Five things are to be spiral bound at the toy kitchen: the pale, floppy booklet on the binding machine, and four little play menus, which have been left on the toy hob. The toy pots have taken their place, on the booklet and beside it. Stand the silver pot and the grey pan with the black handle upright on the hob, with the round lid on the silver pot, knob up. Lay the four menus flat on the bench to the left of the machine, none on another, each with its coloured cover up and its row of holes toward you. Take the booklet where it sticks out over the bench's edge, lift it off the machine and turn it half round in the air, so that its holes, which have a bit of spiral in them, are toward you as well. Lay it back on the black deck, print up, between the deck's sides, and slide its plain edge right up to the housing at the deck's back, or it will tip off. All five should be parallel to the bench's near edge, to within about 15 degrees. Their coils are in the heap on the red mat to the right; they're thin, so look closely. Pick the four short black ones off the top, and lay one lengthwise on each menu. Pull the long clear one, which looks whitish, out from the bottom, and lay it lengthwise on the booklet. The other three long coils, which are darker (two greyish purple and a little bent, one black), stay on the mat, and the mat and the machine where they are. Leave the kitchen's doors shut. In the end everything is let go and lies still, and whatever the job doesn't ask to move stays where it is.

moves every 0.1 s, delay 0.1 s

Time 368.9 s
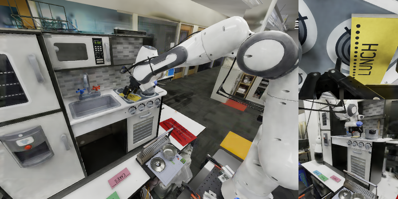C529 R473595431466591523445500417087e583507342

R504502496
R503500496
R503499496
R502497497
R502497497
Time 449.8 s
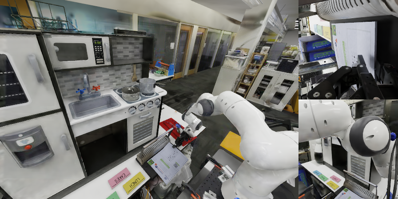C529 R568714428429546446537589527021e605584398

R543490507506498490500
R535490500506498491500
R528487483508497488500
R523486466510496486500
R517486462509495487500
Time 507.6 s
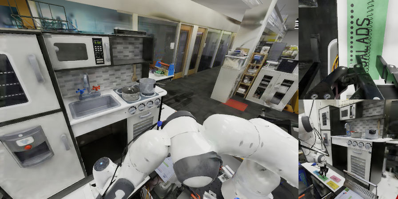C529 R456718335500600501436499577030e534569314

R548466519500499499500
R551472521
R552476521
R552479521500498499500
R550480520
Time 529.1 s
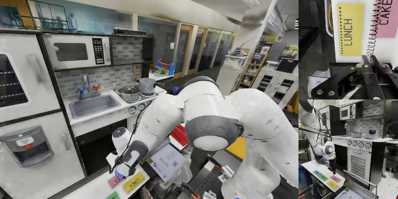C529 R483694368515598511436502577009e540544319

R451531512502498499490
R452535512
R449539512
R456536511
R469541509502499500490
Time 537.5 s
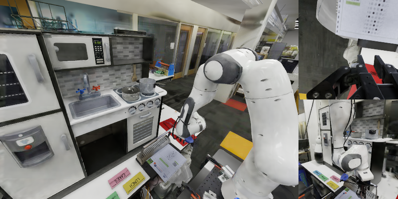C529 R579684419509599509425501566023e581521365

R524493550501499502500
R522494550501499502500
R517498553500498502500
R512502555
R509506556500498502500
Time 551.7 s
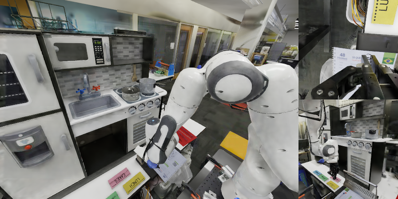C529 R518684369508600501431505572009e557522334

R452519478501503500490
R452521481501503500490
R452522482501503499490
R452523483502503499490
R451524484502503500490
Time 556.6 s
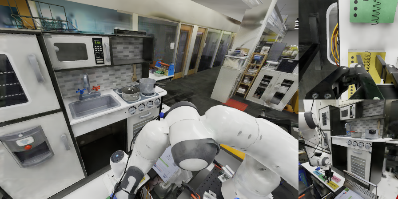C529 R477721352508599507435500576027e534564321

R539455510497491498500
R553463513496488497500
R559472513495487497500
R560479511495487497500
R559484511495487498500
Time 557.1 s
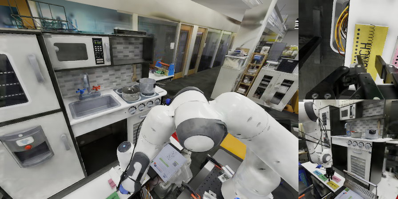C529 R487711357509600505428503569027e538551326

R558486511495486498500
R556488511495486498500
R555489512495486498500
R554489513496487498500
R553490514496487498500
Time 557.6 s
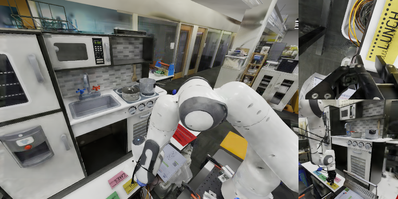C529 R506709362511599501419508558027e542544335

R552490516496487499500
R551491518496487499500
R551491520496487499500
R549492523496487499500
R547492524496487499500
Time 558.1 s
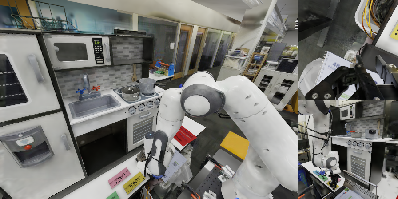C529 R523709370512599498411512545027e548541346

R545492525496488499500
R544492527497488499500
R543492528497488499500
R542493529497488499500
R542493531497488499500
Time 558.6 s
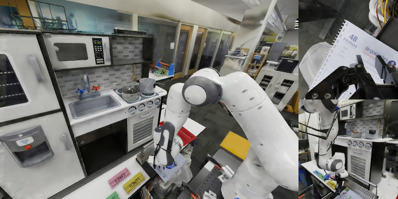C529 R538708380513599495406514532027e555539357

R543494533497488500500
R543494533497489500500
R543494533498489500500
R542494533498488500500
R541494532498488500500
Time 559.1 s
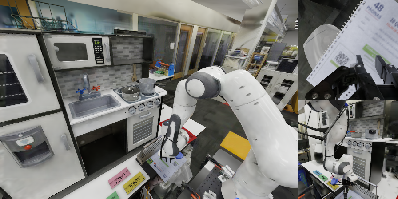C529 R551708393513599493403514520027e564539368

R541494532498488500500
R540495533498488500500
R540496534498489500500
R539497535498489500500
R539497536498488500500
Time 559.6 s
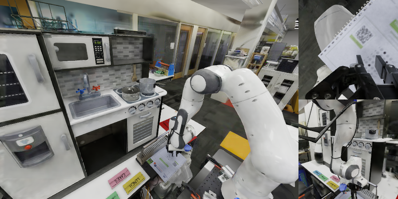C529 R564707404512599493401513508027e573538375

R540498535498488499500
R540499535498488499500
R541500534498488499500
R540502534498488499500
R540503534498488499500
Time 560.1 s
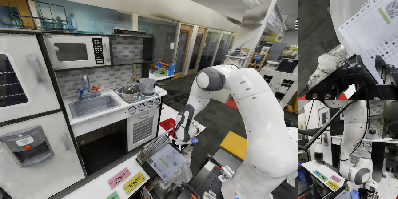C529 R578706419510599495401510494027e585538382

R539504535497488499500
R537505535497488500500
R534506536497488500500
R531506537498488501500
R527506540498489500500
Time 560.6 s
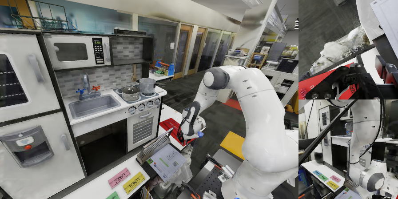C529 R591705432509600496402508482027e597540387

R523506541498489500500
R517506544497489500500
R512505545497488500500
R510506546498488500500
R507506547498489501500
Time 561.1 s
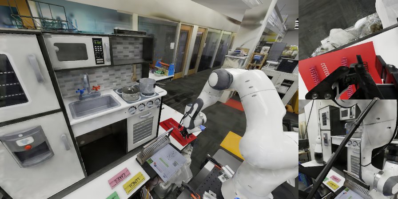C529 R599704449508600498405507470027e607544391

R505507547498489501500
R504507547498489501500
R502508547498489501500
R501509548498489501500
R499509548498489501500
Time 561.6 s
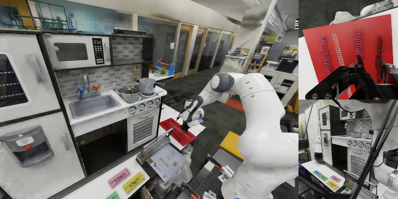C529 R600703467505600500409505459027e612550394

R498511548498489501500
R497513548498489502500
R496514548498489502500
R496521546498489503500
R496526541498489503500
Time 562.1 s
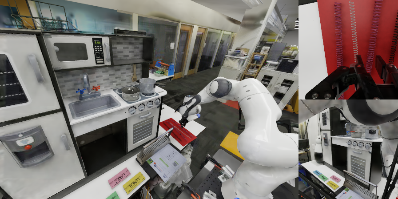C529 R601702486504600501414504449027e615561397

R495527530498491503500
R495531516498493503500
R494532504497495502500
R494531497497496502500
R493527495497497501500
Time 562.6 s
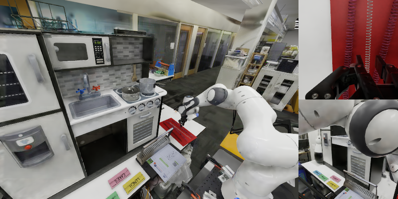C529 R602709495502600502418502443027e617574399

R493522495497497501500
R493519495498497501500
R493517495498497501500
R493516494498497501500
R493516495498497501500
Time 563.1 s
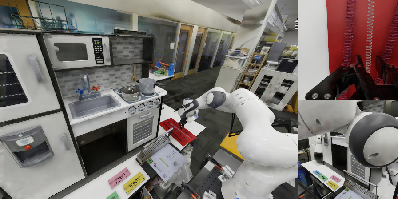C529 R602715494501600501418501443027e617579399

R493515495498496501500
R493513496499497501500
R493511496499497501500
R493509497499497501500
R493508498499497501500
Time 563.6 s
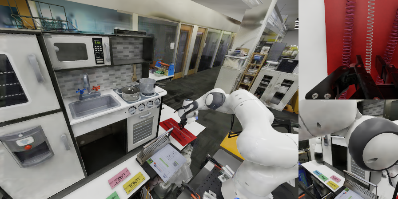C529 R602717493501600501418501442027e617581399

R493507498499497501500
R493508497499497501500
R493507497
R494505498
R497502500
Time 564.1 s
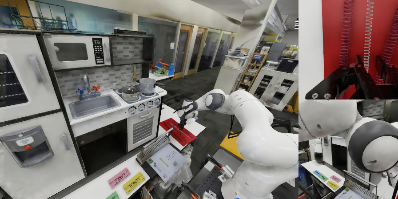C529 R601718492500600500419500441027e616582399

hold
R503499500
R503499500
R502499499
hold
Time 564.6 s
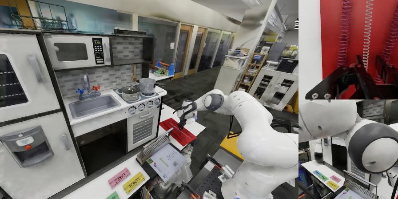C529 R600719493500600500420500440027e615583398

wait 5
R500502499
R500504499
R500507500
R500509500
R500511501
R500512501500499500500
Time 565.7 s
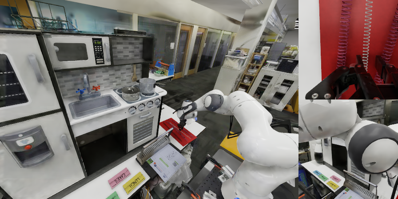C529 R600720492500600499420500440027e615584398

R500512502
R500512503
R500512503
R500512503
R500509503
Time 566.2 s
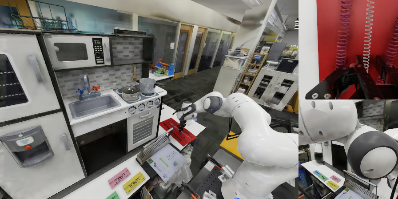C529 R600723491500600499420500440027e615587398

R500506503
R500504503
R500503503
R500502503
R500503502
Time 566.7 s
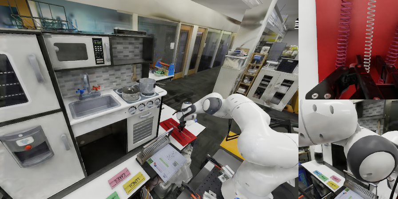C529 R600725492500600499420500440027e614589398

R500503501
R500502501
hold
hold
hold
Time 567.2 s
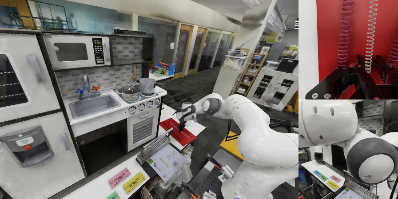C529 R600725492500600499420500439027e614590398

hold
hold
R500500499500500500473
R500500499500500500473
R500501499500500500475
R501500499500500500485
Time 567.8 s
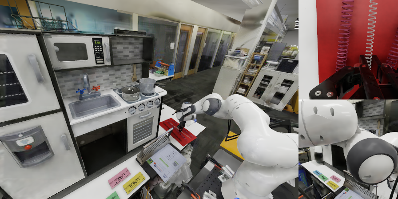C529 R600725492500600499420500439015e614591398

R501500499500500500489
R501500499500500500490
R501500499500500500490
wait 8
R501484496500501500490
R501469494500502500490
R500460479500508500490
R499454464500515500490
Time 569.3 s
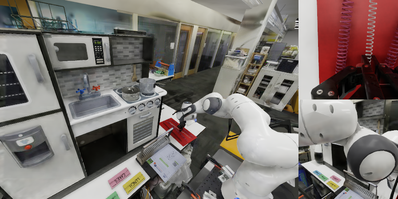C529 R600723492500600500420500440009e614587398

R498460450499519500490
R498467440498521500490
R499474437498521500490
R498478437499522500490
R496481438500522500490
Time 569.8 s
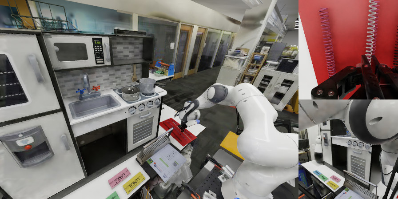C529 R600715478499600499409499458010e615567398

R495482439500521500490
R494482441500521500490
R493482443500521500490
R492482445501521500490
R489483446501521500490
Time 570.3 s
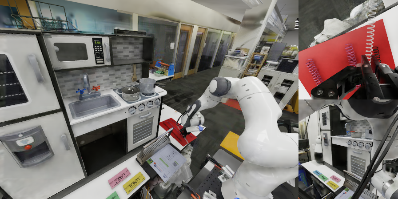C529 R599714458498600498402498482010e612555396

R488484447501521500490
R484484448501521500490
R482484449501521501490
R478484452501521501490
R475484453501521500490
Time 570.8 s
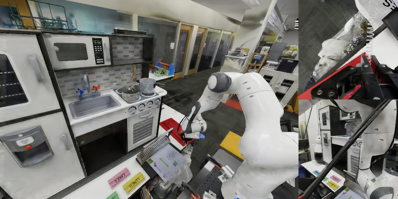C529 R595713439497600499400497507010e607548393

R470484456501521500490
R467484458501521500490
R464484461502520501490
R462485463502520501490
R459486464502520501490
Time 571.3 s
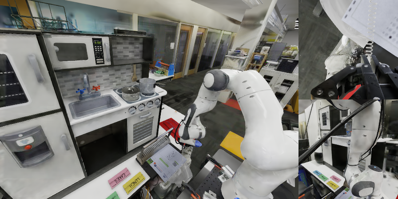C529 R586711424497600500405497531010e597544389

R457486466501520502490
R455486469501520502490
R453486471502520502490
R452487474502519502490
R451487475502519502490
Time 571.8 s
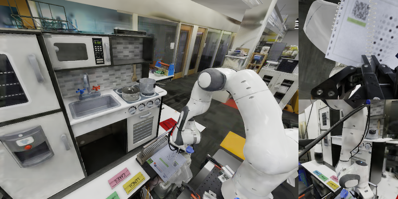C529 R573710413496600502414496551010e588542386

R449489477502519502490
R448491479502519502490
R450499482502517502490
R453505485501515502490
R463507491501512502490
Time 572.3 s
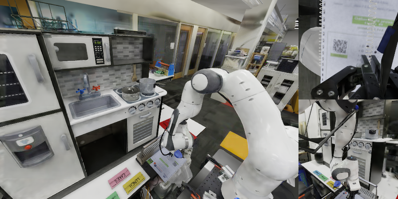C529 R556708404497600504428494569010e574542378

R476515494501509502490
R486520496501506502490
R491522497501504502490
R491522497500504502490
R489519497500503503490
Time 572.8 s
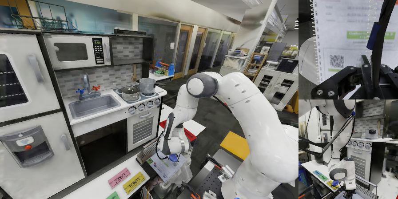C529 R552713401497600505433494574010e569546377

R487514498500503503490
R487511499500503503490
R487510499500502503490
R487510499501502503490
R488510498501502503490
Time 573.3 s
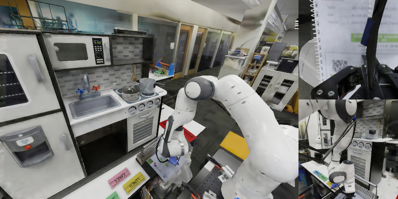C529 R553717400498600505434495575010e568551379

R487508499500502503490
R487506499500502503490
R486503501500502504490
R486502501500502504490
R486502500500501503490
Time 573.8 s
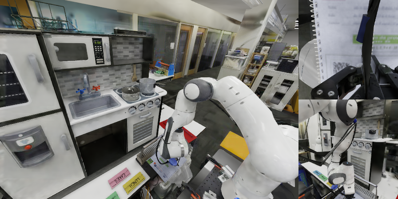C529 R553719399498600505434495575010e568553380

R486502500500501503490
R488501500
R492501500
R496501500
hold
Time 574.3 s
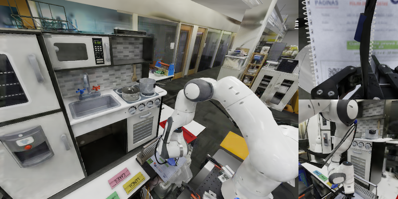C529 R550719400495600506435493576010e569554380

hold
hold
hold
hold
R501499500500500500540
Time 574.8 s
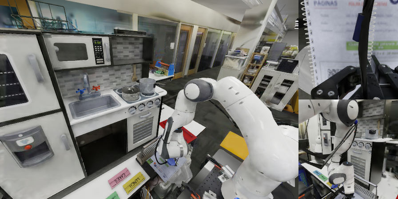C529 R550720400495600506435493576010e569554381

R501499500500500500540
R501499500500500500540
R501498500500500500540
R504481500500500500540
R507465500500500500540
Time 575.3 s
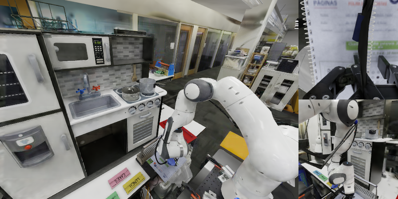C529 R550720400495600506435492576041e570553381

R520446502500500500540
R532432502499500500533
R546427502499499499524
R555428500498498499515
R561431498497497499507
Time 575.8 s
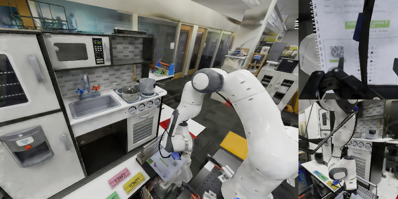C529 R557704404495599509437490577084e577540378

R563435497496497499500
R564437497496497500500
R563438497497497500500
R545453495497497500500
R526468491497496500500
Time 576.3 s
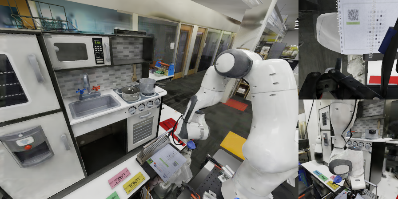C529 R579685407495600508438490578087e594521372

R510481489498496499500
R502490489498496499500
R501494491498496499500
R501495493498497499500
R502495496
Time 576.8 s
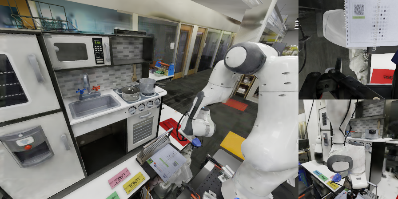C529 R583680406495600507437491577087e599515367

R502495498
R501496499
hold
hold
hold
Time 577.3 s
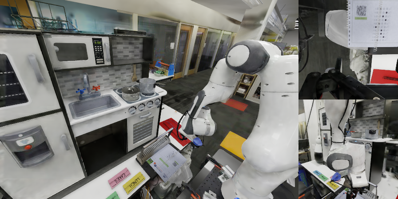C529 R584678405495600506435492575087e599513364

hold
hold
hold
hold
R499502501
R499502501
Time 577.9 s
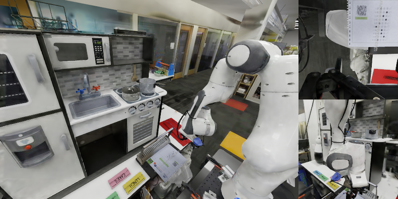C529 R584678405495600506435493576087e599513364

R499502501
R499502501
R499502501
R499502501
R499502501
R499502501
R499502501
R499501502
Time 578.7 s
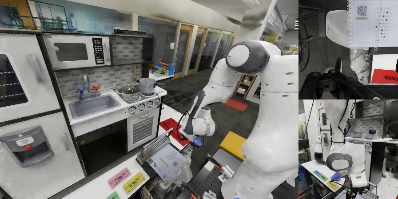C529 R584678404495600506435493576087e598513364

hold
hold
hold
hold
hold
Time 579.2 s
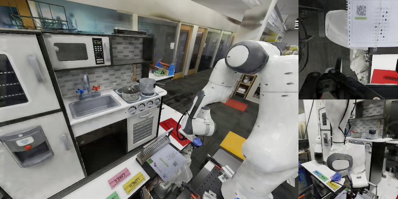C529 R584678405495600506435493576087e598513365

hold
hold
hold
hold
hold
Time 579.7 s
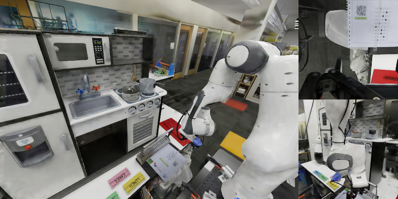C529 R584678405495600506435493576087e598513365

hold
hold
hold
hold
hold
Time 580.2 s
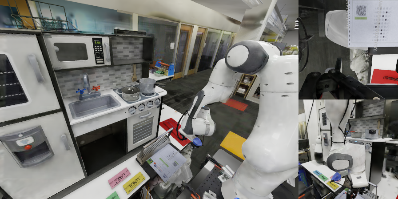C529 R584678405495600506435493576087e598513365

done
